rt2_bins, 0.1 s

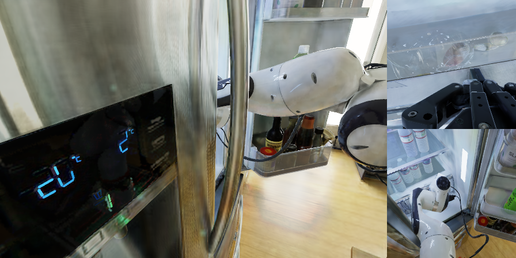R 828 -80 170, 54 13 -83, -3 99 14, 0. Camera 321 450 581, 52 -74 -42, -82 -57 -3

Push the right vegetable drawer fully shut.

0 128 128 127 128 128 128 255
